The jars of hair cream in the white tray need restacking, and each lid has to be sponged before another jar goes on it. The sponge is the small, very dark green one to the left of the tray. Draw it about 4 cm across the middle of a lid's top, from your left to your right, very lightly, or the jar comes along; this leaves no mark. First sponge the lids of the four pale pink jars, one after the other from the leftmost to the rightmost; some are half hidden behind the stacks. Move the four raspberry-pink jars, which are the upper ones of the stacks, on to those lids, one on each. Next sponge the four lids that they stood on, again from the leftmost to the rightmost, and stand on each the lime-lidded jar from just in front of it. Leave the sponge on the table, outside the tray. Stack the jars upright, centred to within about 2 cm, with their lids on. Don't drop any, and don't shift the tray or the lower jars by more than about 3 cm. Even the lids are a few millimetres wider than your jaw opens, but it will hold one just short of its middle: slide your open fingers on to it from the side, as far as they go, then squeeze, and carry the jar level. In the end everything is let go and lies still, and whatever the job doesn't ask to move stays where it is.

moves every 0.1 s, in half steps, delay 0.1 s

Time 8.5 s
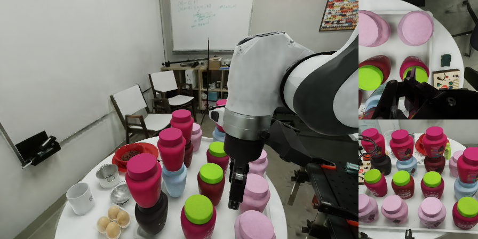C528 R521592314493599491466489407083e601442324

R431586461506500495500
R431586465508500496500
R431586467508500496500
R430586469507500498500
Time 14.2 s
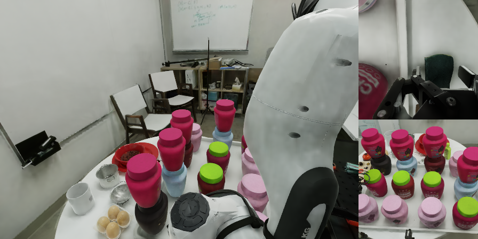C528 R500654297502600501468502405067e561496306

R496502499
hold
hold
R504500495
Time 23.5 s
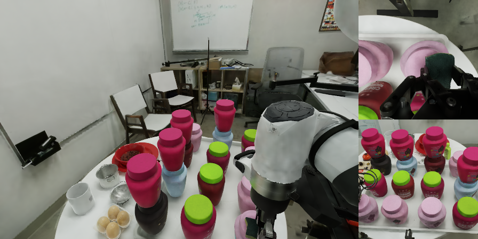C528 R542616311501600500468500405041e586451316

hold
hold
hold
R500498500502500501514
R500500500502500501511
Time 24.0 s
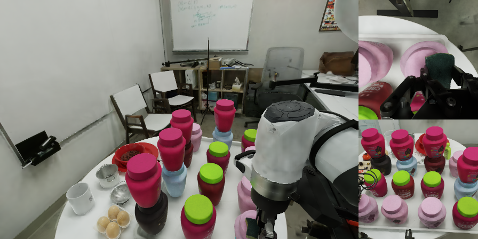C528 R542616311501600500468500405041e586451316

R500500500502500501511
hold
R499500504502502501490
R499500504500502500490
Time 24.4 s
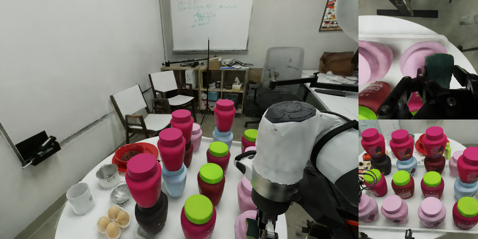C528 R542616311501600500468500405048e586451316

R499502502500502500494
hold
R499502508
R498502512500504500500
R498502518500506500500
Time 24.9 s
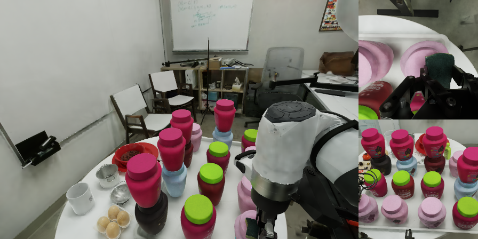C528 R542616312501600500468500405043e587451316

R498502520500508500500
R497502522500508500500
R497502522498508499500
R497502522498508499500
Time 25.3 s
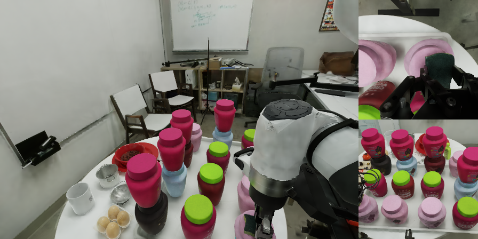C528 R542616315500600501465501406043e586451317

R497504522498508499500
R498504520498508499500
R498504518498506499500
R498504518498506499500
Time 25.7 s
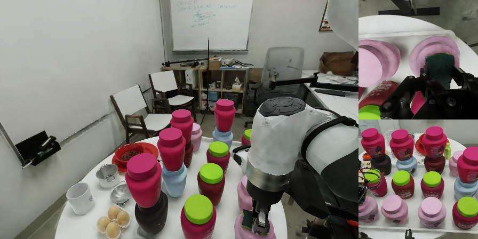C528 R542616318500600501462501408043e586451318

R498504518498506499500
R498504520498506499500
R498504520498506499500
R500504521497506501500
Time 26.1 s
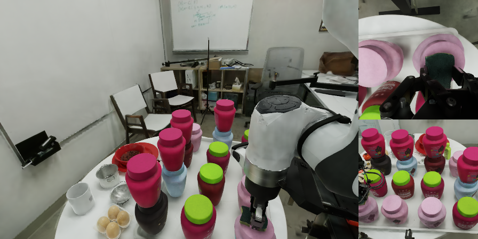C528 R542616321501600501459501409043e586451320

R500504521497506501500
R500476515
R500448506
R500448500
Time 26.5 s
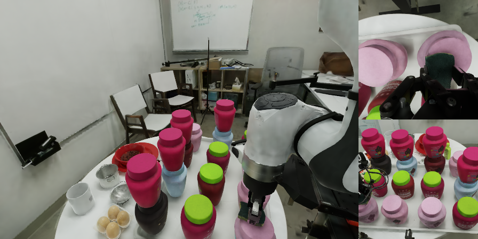C528 R541614324499600501456500410043e588450321

R504456499
R509470497
R511484497
R511490497500498494500
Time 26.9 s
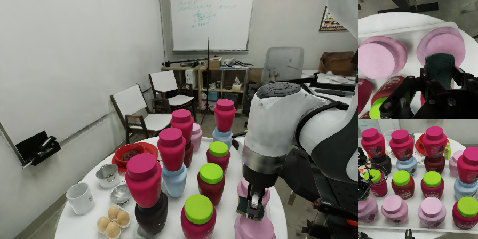C528 R540610324498600500456499410043e591447322

R509494499500498494500
R505494497
R501494498
R498496499
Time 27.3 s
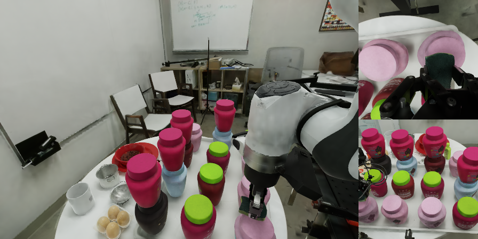C528 R542610323500600500456500410043e592447321

hold
hold
hold
hold
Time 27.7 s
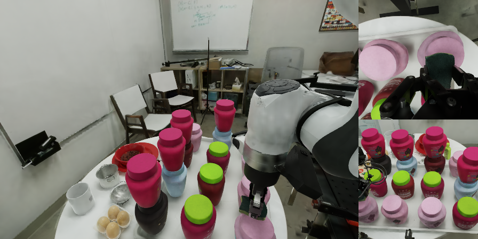C528 R542609323500600500456500410043e592446322

R505496518500496500460
R512490535500496500460
R524486558500492500460
R537484575500490500460
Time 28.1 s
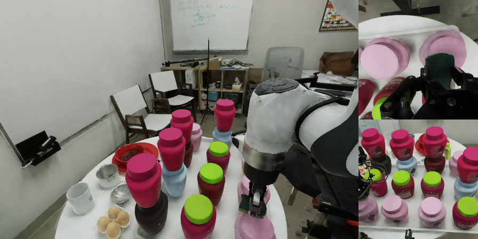C528 R543609328501600501458501409041e593446324

R547486584498488499460
R552490586497488501490
R539492561499492502490
R532500550499492504490
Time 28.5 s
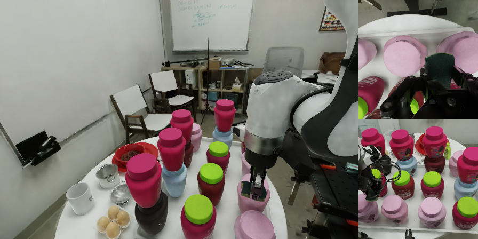C528 R549608339502600500462501408041e595444328

R523506539499492504490
R521512540498490506490
R513512531500492506490
R508520521500494506490
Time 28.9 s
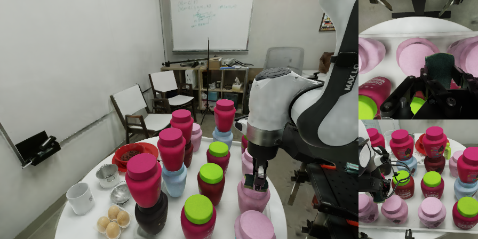C528 R553608346503600500465501406041e596444332

R503526511500496506490
R500532506501496504490
R498534506
R498536506
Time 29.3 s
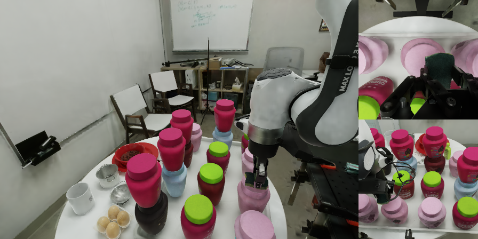C528 R554610347503600500467501406041e595445334

R494532506
R492532506498498506490
R488532505498498506490
R488528505498498506490
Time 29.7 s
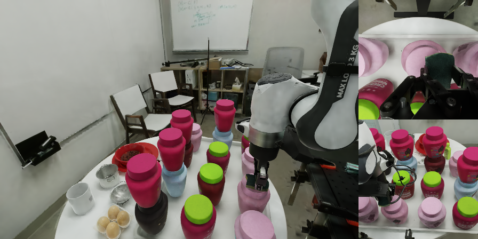C528 R555613347503600500467501406041e593447335

R487524502
R487518500
R487516500
R487514500
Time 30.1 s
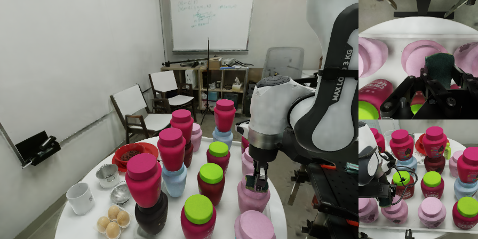C528 R555614348503600500467501405041e591448336

R487514500
R492514499
R496510501
R497506501
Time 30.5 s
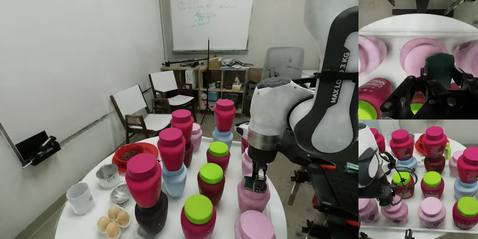C528 R553615348500600500468500405041e590449337

hold
hold
R498496499
R501496498
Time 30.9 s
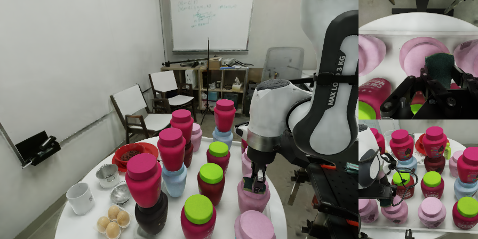C528 R553616348500600499468500405041e589450338

R501496498
R503496499
R503496499
R503496499
R503496499
R503496499
R503498499500500500514
R503500499500500500511
R503500499500500500511
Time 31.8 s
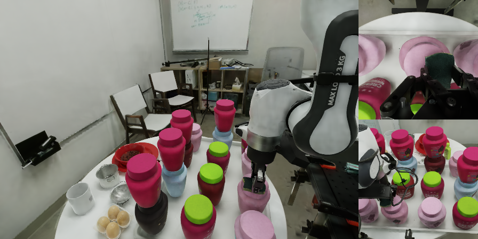C528 R553616348500600499468500405050e589450338

hold
R503500499500500500490
R503502499500500500490
R503502499500500500494
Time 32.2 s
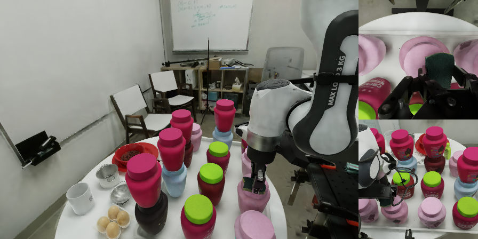C528 R553616348500600499468500405042e589450338

hold
R503502505500502500500
R503502509500504500500
R503502516
R506502521500508500500
R507502525500508500500
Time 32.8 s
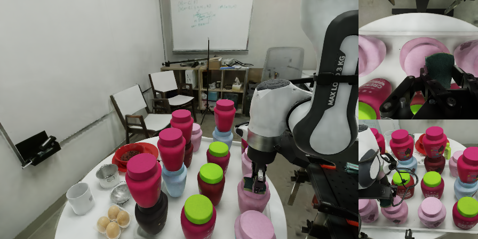C528 R553616348500600499467500406043e589450338

R507502525502510501500
R507502525502510501500
R507502525500510500500
R508502528500510500500
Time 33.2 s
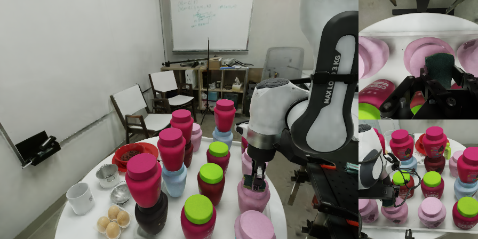C528 R554616351500600500464500407043e590450340

R507502530500510500500
R508502528500510500500
R507502525500508500500
R507502523500508500500
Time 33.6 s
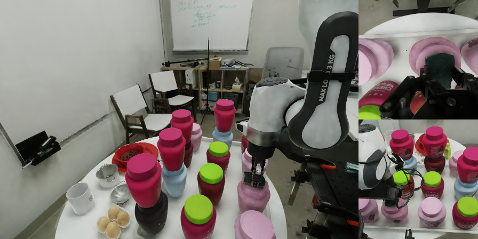C528 R555616354500600500461500408043e590450341

R507502523500508500500
R507502523500508500500
R507502523500508500500
R507474519500508500500
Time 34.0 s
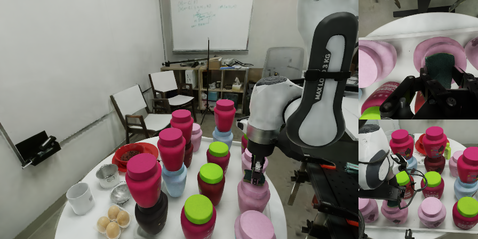C528 R556616357500600500458500409043e592449343

R504446514
R503448509
R505456506
R509472505
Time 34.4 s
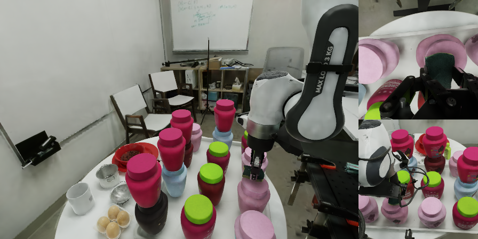C528 R555611358499600500457499410043e595447342

R510486503
R511494504
R509496505
R505496504
